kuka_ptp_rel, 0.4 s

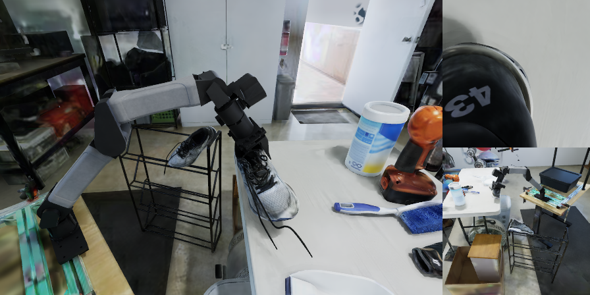R joints -30 137 145 -65 -5 -92, 487 -321 99, 51 -20 -83, 74 -39 55, 17. Camera 70 -602 448, 57 63 -53, 73 -68 -2

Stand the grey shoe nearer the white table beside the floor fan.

PTP_REL {A1 0.07, A2 -0.61, A3 -1.21, A4 0.90, A5 0.15, A6 -0.04}
GRIP(12.6)
